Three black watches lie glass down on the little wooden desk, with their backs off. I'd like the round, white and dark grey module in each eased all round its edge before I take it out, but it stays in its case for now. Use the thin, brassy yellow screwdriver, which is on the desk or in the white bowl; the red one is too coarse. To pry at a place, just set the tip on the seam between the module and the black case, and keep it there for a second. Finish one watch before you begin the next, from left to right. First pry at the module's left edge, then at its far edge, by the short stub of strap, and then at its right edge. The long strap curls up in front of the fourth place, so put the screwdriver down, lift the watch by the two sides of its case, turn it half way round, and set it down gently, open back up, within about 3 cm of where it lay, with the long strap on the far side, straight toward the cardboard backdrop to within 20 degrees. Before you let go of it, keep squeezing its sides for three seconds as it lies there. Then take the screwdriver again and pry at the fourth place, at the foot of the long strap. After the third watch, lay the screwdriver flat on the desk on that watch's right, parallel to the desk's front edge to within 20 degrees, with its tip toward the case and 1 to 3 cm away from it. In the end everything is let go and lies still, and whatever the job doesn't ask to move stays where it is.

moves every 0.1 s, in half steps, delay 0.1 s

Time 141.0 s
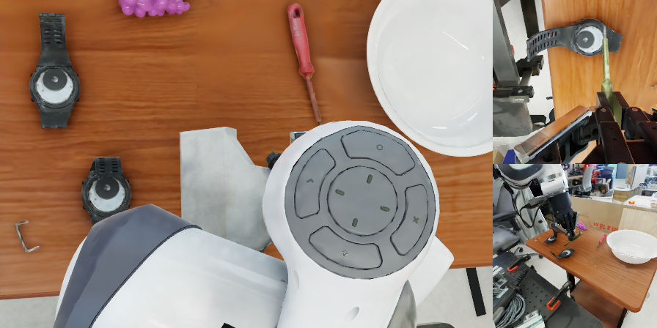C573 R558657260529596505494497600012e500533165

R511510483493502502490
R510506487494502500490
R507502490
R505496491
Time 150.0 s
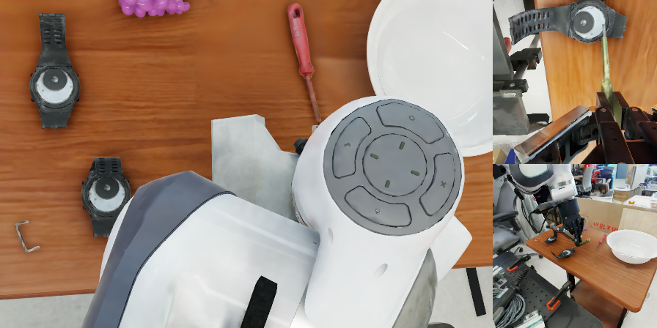C573 R564662262529596502495500600012e502535173

R504494504
R504494504
R504494504
R503494503
R503496503
R503496503
R504498501
hold
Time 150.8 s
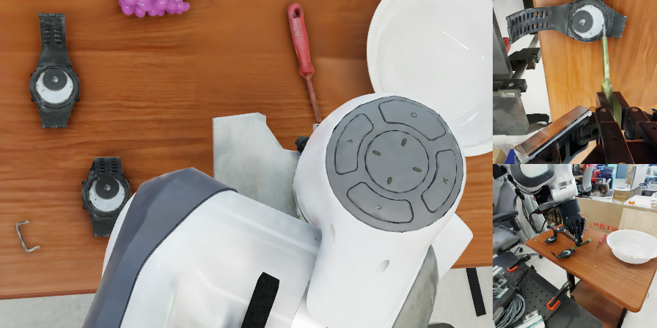C573 R565662263529596502495500600012e502535174

hold
R499500499
hold
R499502499
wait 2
R501502499
hold
R501504499
R501504499
R503504497
R503504497
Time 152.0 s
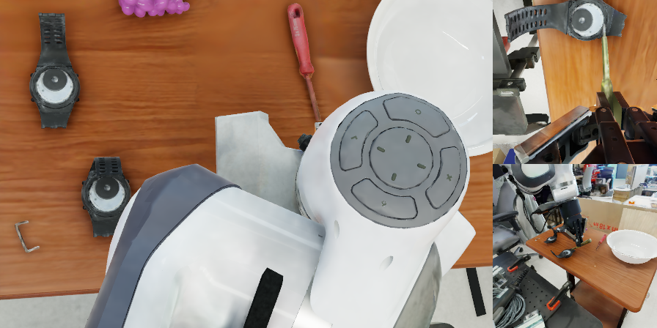C573 R565662263529596502494500600012e502536174

R503504497
R503504497
R501504499
hold
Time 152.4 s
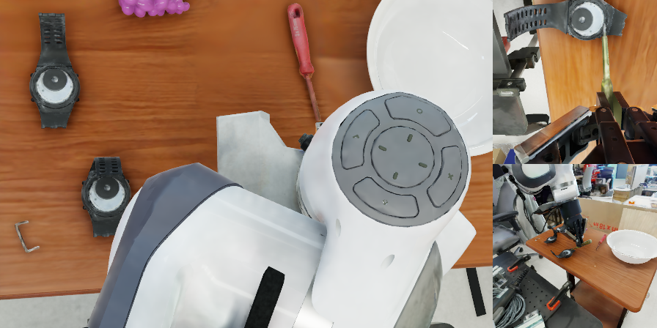C573 R565663263529596501495500600012e503536175

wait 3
R500486497
R500472497
R499462499
R497456497
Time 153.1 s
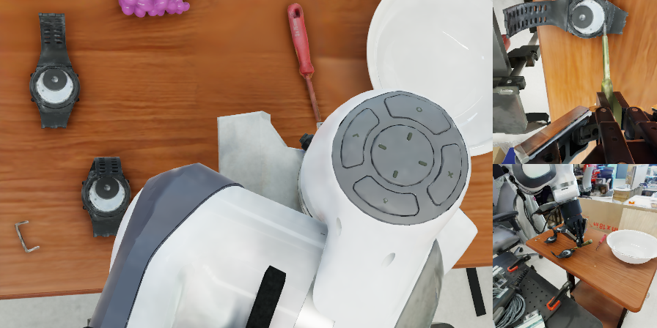C573 R566662263529596501494500600012e503535175

R496460490
R497468483
R506480473
R515490464
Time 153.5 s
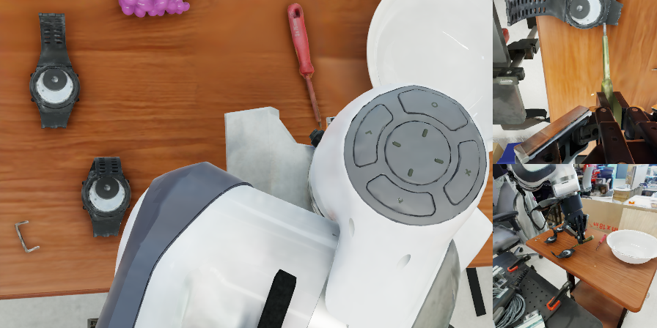C573 R567659263530595502493500600012e503534173

R515498464
R511500471
R504500482
R500500492
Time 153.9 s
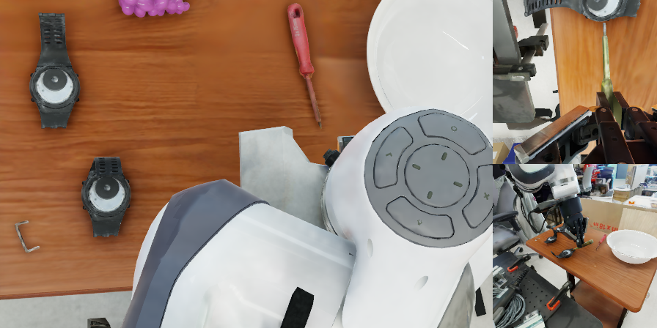C573 R570660259530595500495502600012e503534172

R496500496
R494500500
R493500502
R494500503
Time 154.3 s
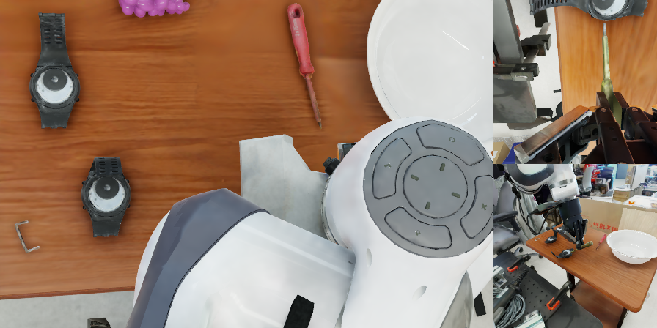C573 R570661258530595500494502600012e504533172

R496500502504502504490
R497500503504502504490
R497498503504502504490
R496498504504502504490
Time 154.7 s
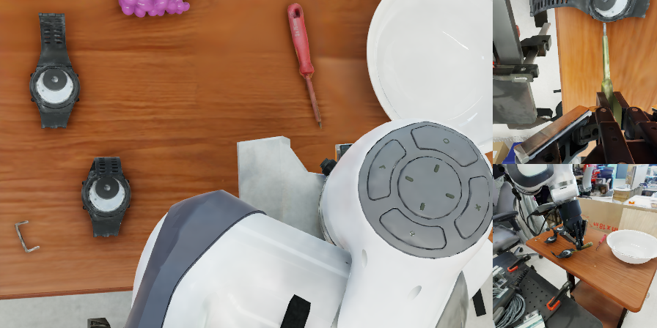C573 R570661258531595500494502600012e504534173

R494498503504502504490
R494498503504502504490
R494498503504502504490
R496498504504502504490
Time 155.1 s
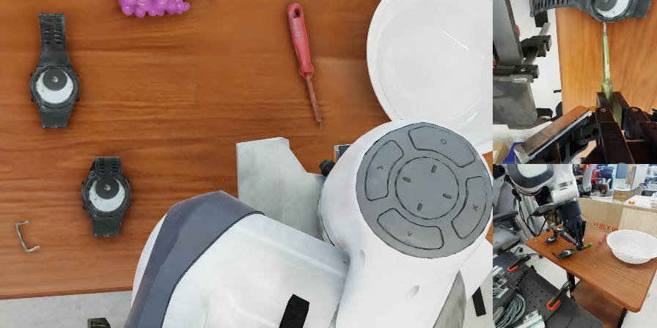C573 R570662258531595500494502600012e504534173

R496498504504502504490
R496498504504502504490
R496498504506502506490
R496496504506502506490
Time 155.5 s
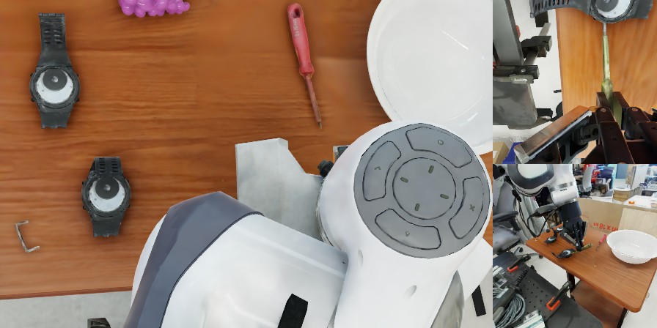C573 R570663257531595500494502600012e504534173

R496496504506502506490
R493498504504502504490
R493498504503502506490
R494498503503502506490
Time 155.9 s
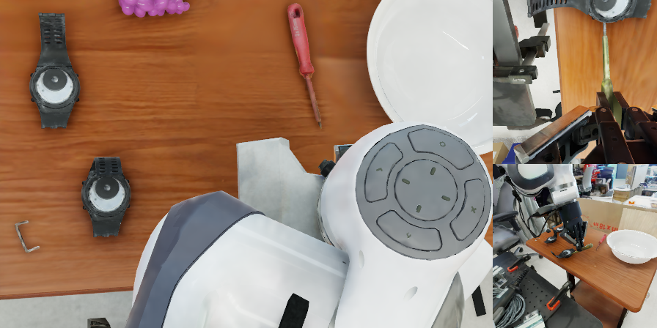C573 R570663258530595500494502600012e504534174

R494498503
R494500503
R494500503
R494500503
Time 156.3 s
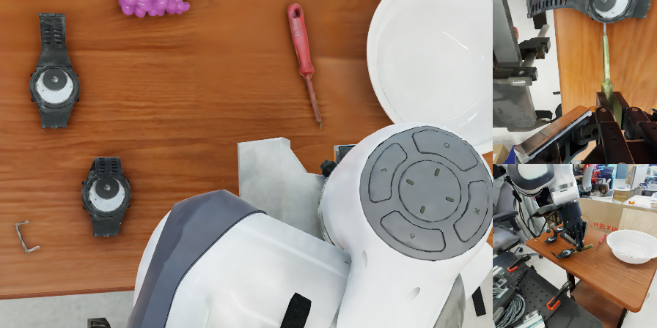C573 R570663258530596500494501600012e504534174

R496500502
R496500502
R499502501
hold
